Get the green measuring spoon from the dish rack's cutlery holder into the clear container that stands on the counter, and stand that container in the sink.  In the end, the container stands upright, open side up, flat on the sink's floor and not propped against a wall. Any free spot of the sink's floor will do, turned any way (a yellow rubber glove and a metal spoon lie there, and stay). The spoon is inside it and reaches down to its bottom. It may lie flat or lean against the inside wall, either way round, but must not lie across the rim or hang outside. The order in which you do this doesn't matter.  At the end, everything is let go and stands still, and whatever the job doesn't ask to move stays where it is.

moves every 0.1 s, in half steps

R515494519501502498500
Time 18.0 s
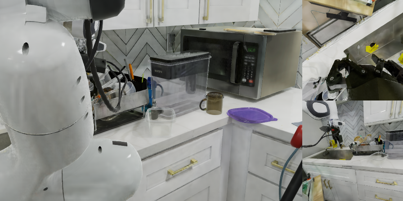C517 R441570464479598506403480485087e469487342

R531488536502504496500
R549482558505506494488
R563476579506508492488
R569474589506508492490
R568476595505508491492
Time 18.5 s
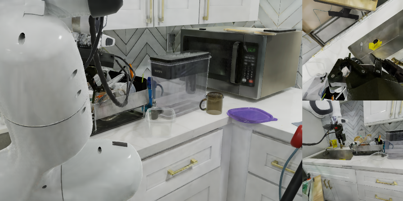C517 R449567472482598509402483489075e469486347

R569476598506506492493
R568478600506506492494
R551484575504504493500
R551484575505504494493
R553482581505504494493
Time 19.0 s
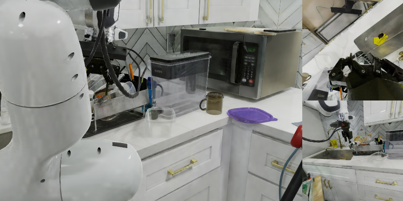C517 R458564485486598513401486494064e468484357

R560478589508504493495
R550482573507502495500
R551484575507502495494
R553482581507502495494
R559480591509504496494
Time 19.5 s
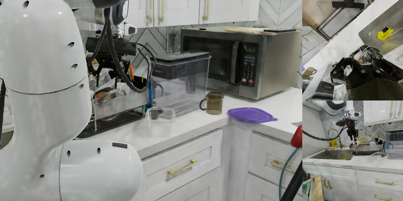C517 R466562497488598518401488497055e468483365

R550484575506502496500
R550486579508504497495
R551486584510504498495
R555482595512504499494
R542486575509502500500
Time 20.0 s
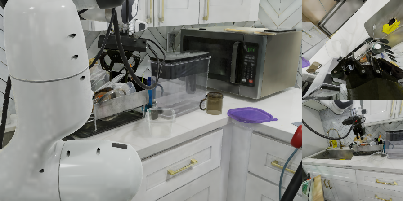C517 R475560509490597523401490500050e468484374

R542486580508502502495
R543486587510502503495
R549484599514504503495
R540488581510502503500
R541490583512502504495
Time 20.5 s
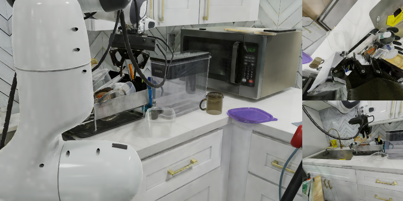C517 R482558520490595528401489502045e469485383

R541488591512502504495
R548484601515504505500
R538488580512502504500
R538490580512502504500
R534490578512502504500
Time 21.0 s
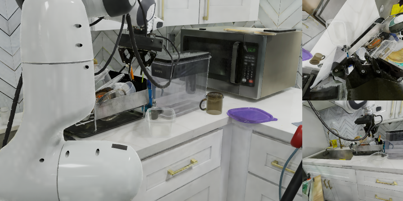C517 R488558533488593535401486504040e470488393

R533488577513502505500
R531490572512500504500
R528490564510500503500
R522490549508500502500
R519490546508500502500
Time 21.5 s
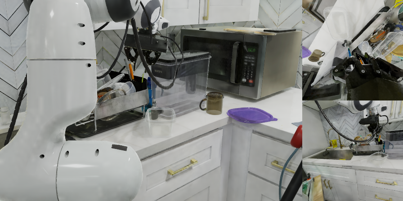C517 R492557541487591539402483505040e471491399

R518490540507498504500
R517490538507498504500
R518490536506498501500
R518492536506500501500
R515492537506500501500
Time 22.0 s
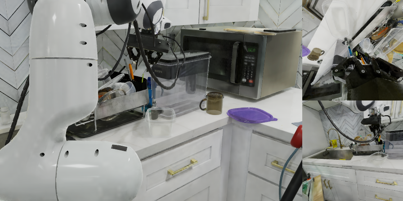C517 R494557545486590541402482505040e471492402

R513492531506500501500
R511492526506498501500
R510492521
R509490518
R509490518
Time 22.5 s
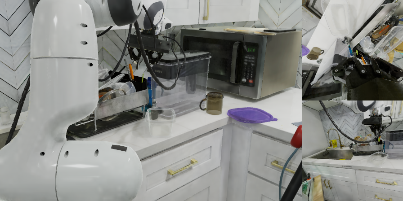C517 R494557547485589542402481505040e471493404

R507490517
R506494514
R504496509
R502500505
hold
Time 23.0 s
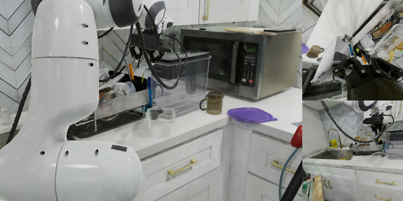C517 R495556549485589544402481504040e472494405

hold
hold
hold
R495518509500500500489
R493538519500500500489
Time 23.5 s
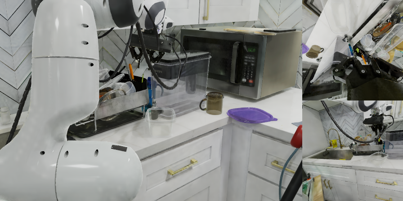C517 R495557550485589544402481504033e472494406

R491556527500500500485
R491568531500500500494
R493558528500500500493
R495544522
R497526514
